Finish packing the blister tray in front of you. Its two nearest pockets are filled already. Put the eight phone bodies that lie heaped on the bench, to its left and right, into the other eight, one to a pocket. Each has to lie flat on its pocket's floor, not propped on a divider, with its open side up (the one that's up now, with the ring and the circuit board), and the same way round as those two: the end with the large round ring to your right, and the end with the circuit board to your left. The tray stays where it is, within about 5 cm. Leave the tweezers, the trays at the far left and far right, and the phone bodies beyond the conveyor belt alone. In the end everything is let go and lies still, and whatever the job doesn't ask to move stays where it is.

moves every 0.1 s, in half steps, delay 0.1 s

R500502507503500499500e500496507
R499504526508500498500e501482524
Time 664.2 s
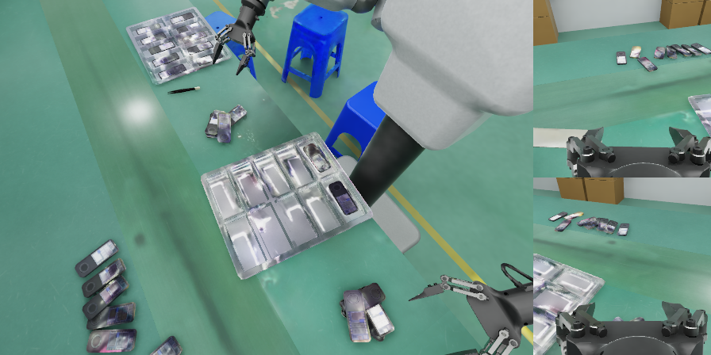C562 R468634410455559433418503557090e590609449 L567631245422558478471498596090e690588320

R499508555518498498500e501460553
R497510580527496496500e498436578
R495508595534494496500e492412595
R491504604539492495500e483390604
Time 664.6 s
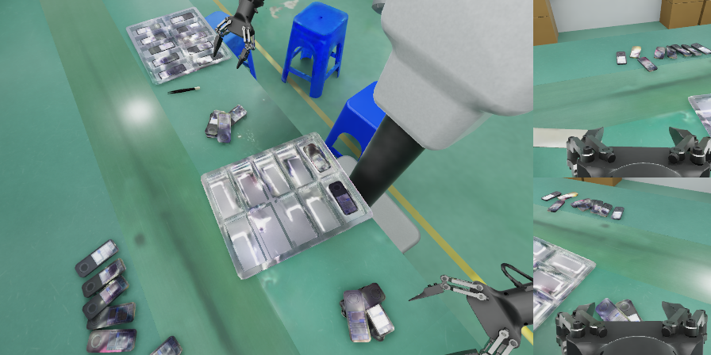C562 R467635423457569443417495556090e588598461 L567631245422558478471498596090e690588320

R485498603542488494500e467370608
R477494593543482493500e447356604
R468494573544478491500e426346593
R462498547542472492500e404344575
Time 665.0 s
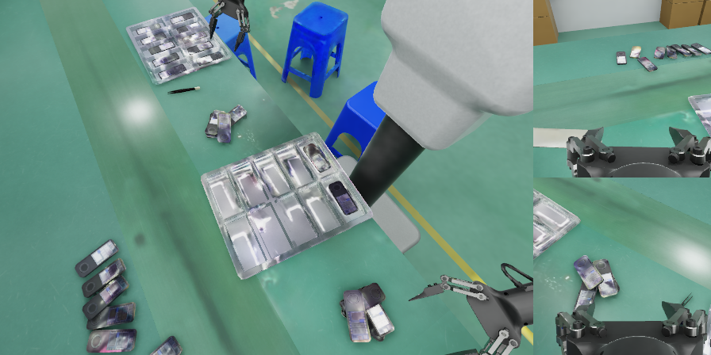C562 R462634442464585461412483544090e579573479 L567631245422558478471498596090e690588320

R458508516538468489500e385352553
R461526491535466487500e370366533
R468544462529464486500e358388511
R481564442521466483500e356412493
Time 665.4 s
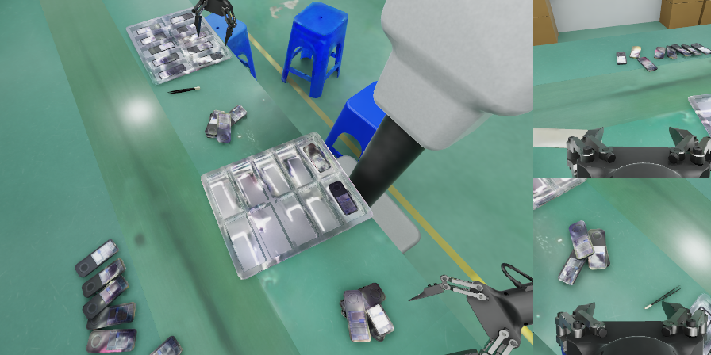C562 R453637441477594475404481520090e557548487 L567631245422558478471498596090e690588320

R494580426517466482500e359438478
R510592420512468482500e369464470
R527596417505472482500e385486464
R537592423502478482500e402500463
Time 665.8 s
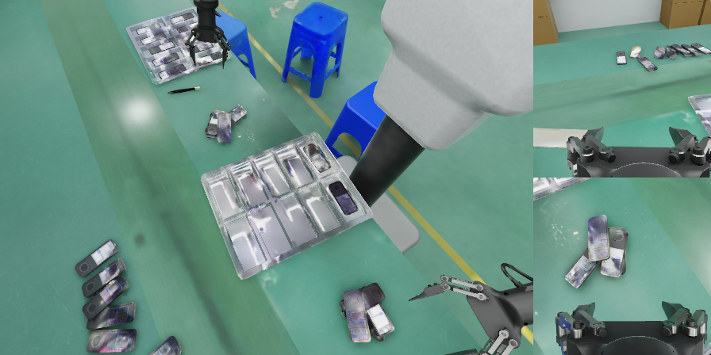C562 R453653426492597479400491498090e533538483 L567631245422558478471498596090e690588320

R539580437501484484500e421508467
R535562451501488488500e443512474
R523540472500492493500e468510483
R511518488e486506493
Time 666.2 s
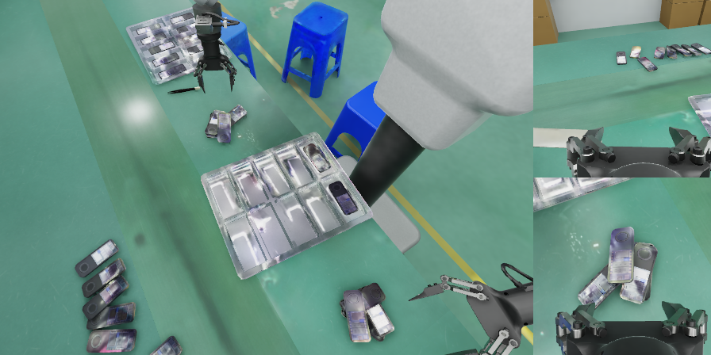C562 R460665416501598479401499489090e521539478 L567631245422558478471498596090e690588320

R501506498
hold
hold
hold
R503502492499476497473
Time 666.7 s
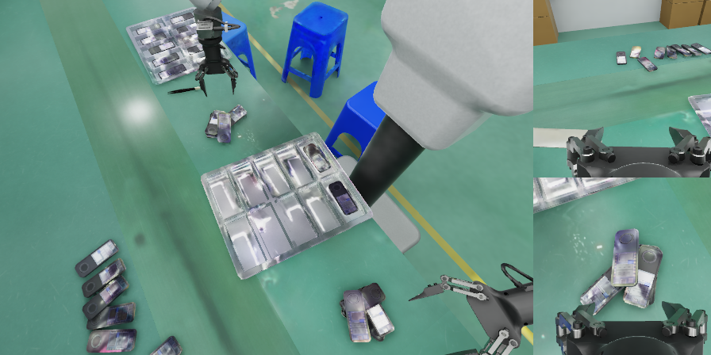C562 R460666416502598479401499489090e518540477 L567631245422558478471498596090e690588320

R504506486499452494473
R499506483499446494481
R499508483501446496495
R501508481502446494500
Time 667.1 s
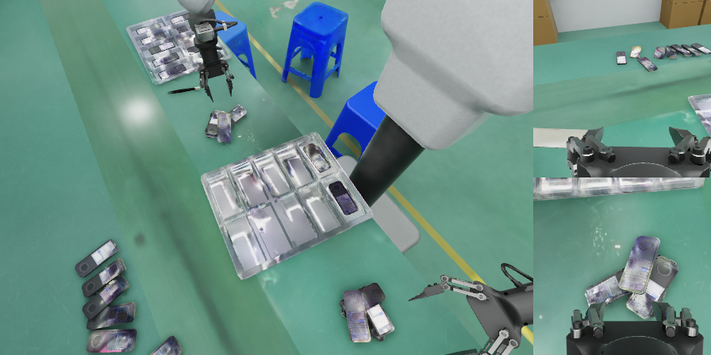C562 R461667414514597481412503453064e513543474 L567631245422558478471498596090e690588320

R500506478502444494500
R496506478501444496500
R498506477501446496500
R500506478502446494500
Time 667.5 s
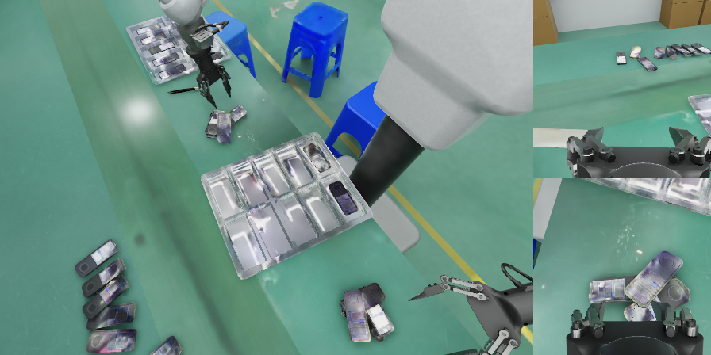C562 R463669411524597490438508422064e505548468 L567631245422558478471498596090e690588320

R500506478503444495500
R497506479502444497500
R499504476502444497500
R500506478505444496500
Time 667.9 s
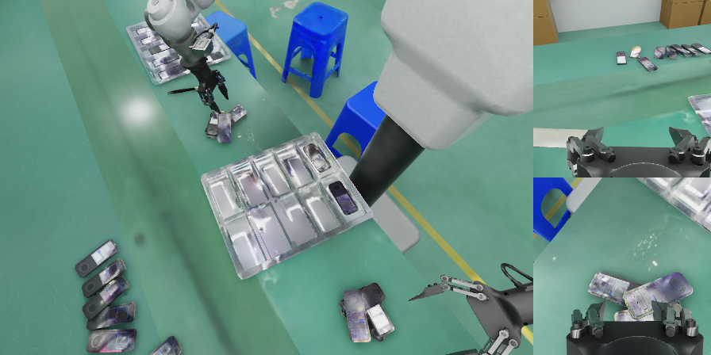C562 R463670408529596504475511404064e498552461 L567631245422558478471498596090e690588320

R501506477505444496500
R501506477506444499500
R502506479506444499500
R506506477507444497500e440422424
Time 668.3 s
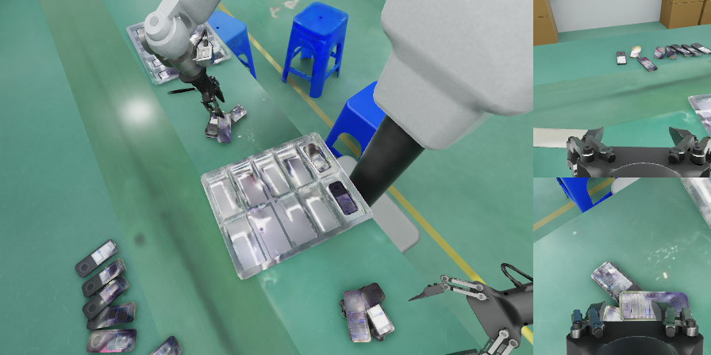C562 R463671405527595517510515402064e492553453 L567631245422558478471498596090e690588320

R503506478506442499500e401308321
R488496492509432501500e408292285
R474482514516420506500e427314288
R461474534521414509500e454350313
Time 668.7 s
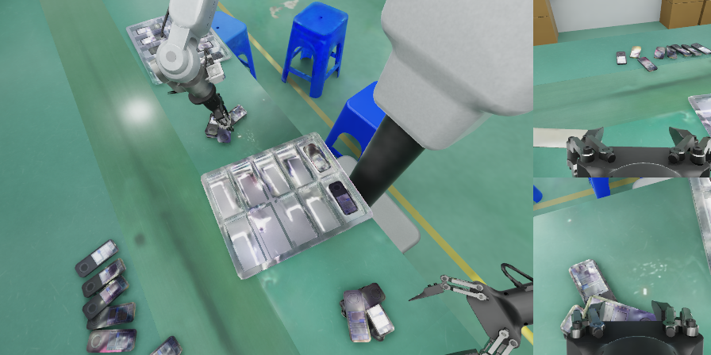C562 R469677395522594525544513411064e481538433 L567631245422558478471498596090e690588320

R463472531518418509500e478398356
R482484505513432506500
R502504487508442503500
R508512484506444502500e497490433
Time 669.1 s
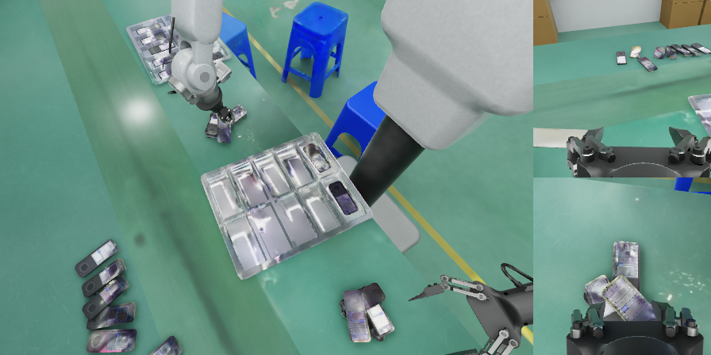C562 R463674398499592540581524447064e476523410 L567631245422558478471498596090e690588320

R510516485506444502500e499486422
R506512494508440503500
R504514493505442503500
R510518499505444503500e506496427
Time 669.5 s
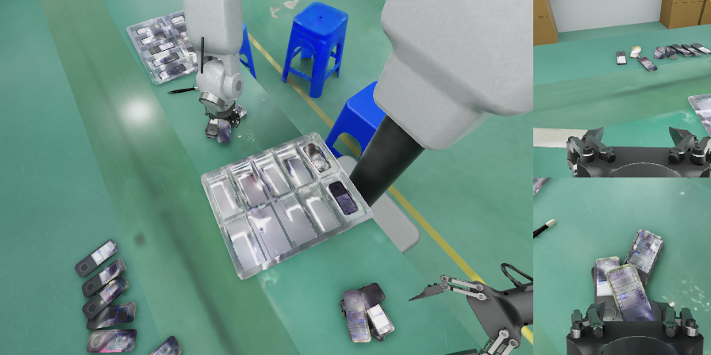C562 R462677395480590538595528485064e476522398 L567631245422558478471498596090e690588320

R508520503505444503500e507496411
R504518508506464502500
R503520509504486501500
R497520505e503514463
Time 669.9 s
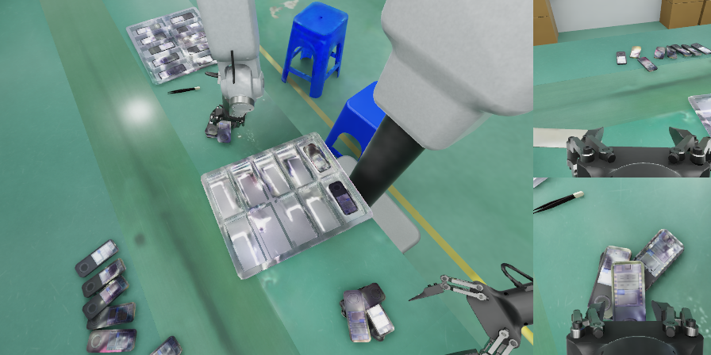C562 R463680396469589534595530509064e476523388 L567631245422558478471498596090e690588320

R495520504e504510462
R495510504
R499504502
hold
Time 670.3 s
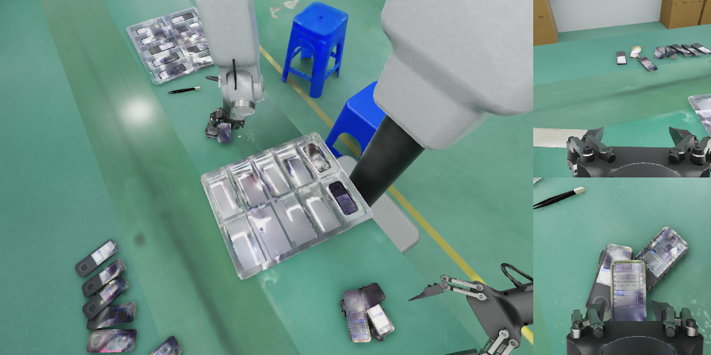C562 R462683396468589534595530511064e477525383 L567631245422558478471498596090e690588320

hold
R502504501500500500473 L500500500500500500474
R499506502500500500473 L500500500500500500474
R499504502500500500481 L500500500500500500482
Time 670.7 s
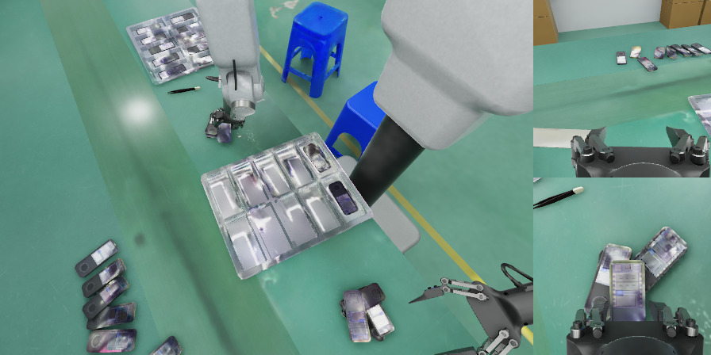C562 R462684397468589534595530511046e476525383 L567631245422558478471498596068e690587320

R497500501500500500491 Le508488491
R497500501500500500491 Le508488491
R497502501500500500491
R505476496 L497510501502514494500
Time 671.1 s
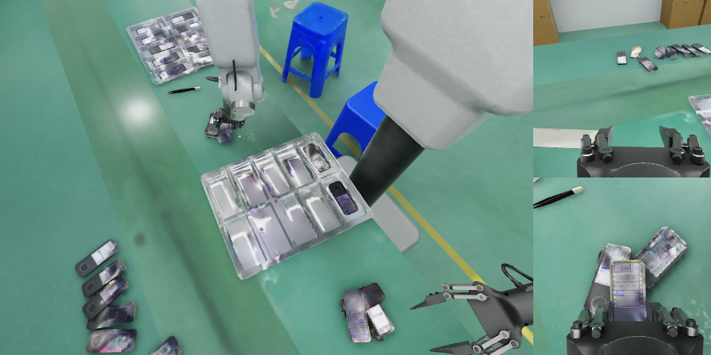C562 R462684397469589534595530511046e477523383 L567631245422558478471499596064e692586316

R511452491 L494518498502528489500
R519436482498512499490e519434493 L495522489502530487500
R524432478497524498490e523428494 L493522488502530487500e513452376
R525444473494538498490 L493522488499530487500e508442373
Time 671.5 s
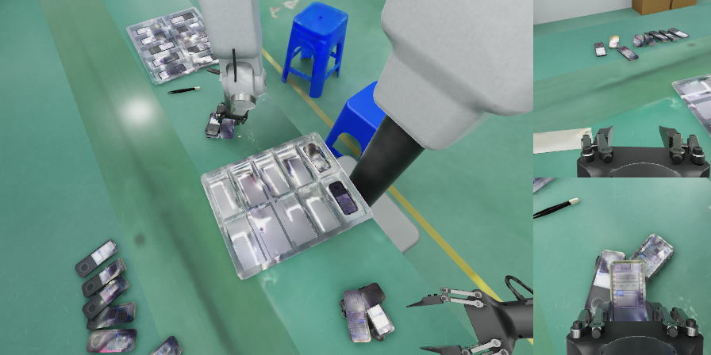C562 R467675395472589536596528504046e478517383 L565634246424564493490498599064e693583302

R529458471492550497490 L498526492498532484500
R533476469492554497490e510472499 L496526495500532486500
R530484465492554497490e511480491 L496524492499532487500
R532494466492552497490 L494524491497530486500
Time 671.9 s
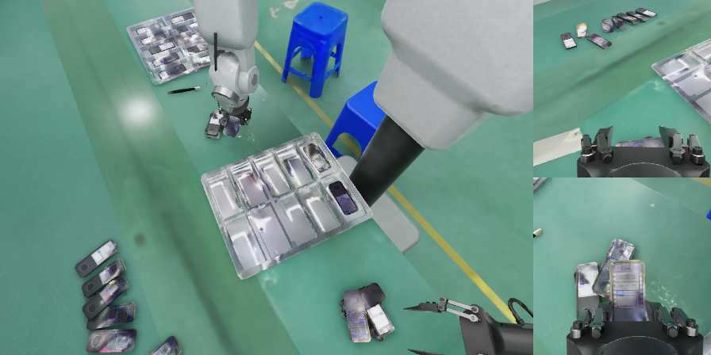C562 R476668390492592539590524463046e481510385 L564640245432572512517499599064e691572276

R534500467491552499490 L492524490494530487500e466444400
R536504471490554501490 L493524493496532488500e462440402
R539504473492554502490 L496528495496532485500
R539504473493554500490 L496526492494530487500
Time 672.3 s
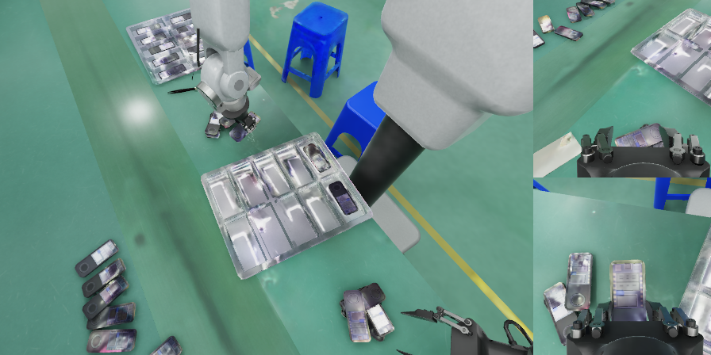C562 R484669384507594534568521430046e481509386 L563645244444579524539499592064e683562258

R540504472491554499490 L493522493493532488500
R539506473492554502490 L493524493493532488500
R543504476492554502490 L493524493493532488500
R545504475492554502490 L494524494492530490500
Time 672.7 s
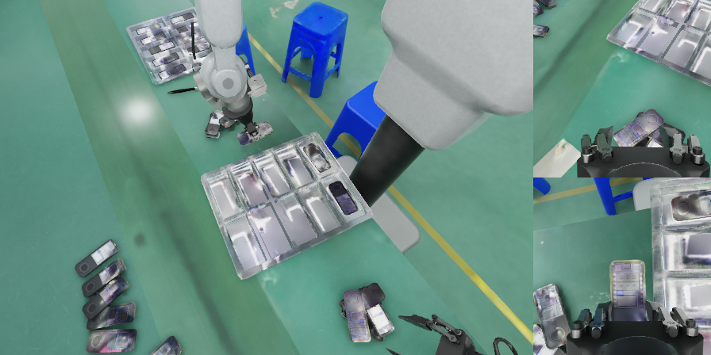C562 R493670378518596523534516408046e480510391 L562649244457584533560499580064e670551243

R545504475492556504490 L494524491489530491500
R548504474493554503490 L493522493491532489500
R551502474493554503490e492516559 L494524494491532489500
R549504473492554504490e493522565 L496526492489530491500
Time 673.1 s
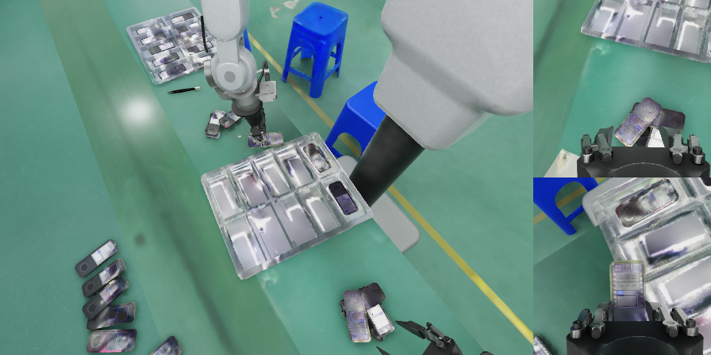C562 R499671373520597512499513401046e479512398 L560652242469589534575500566064e655539232

R555504474493554503490 L498528496489530491500
R555506474493554503490 L493526496488532492500
R555506474495554504490 L491524496489532495500
R557508476495554504490 L488524497489532495500
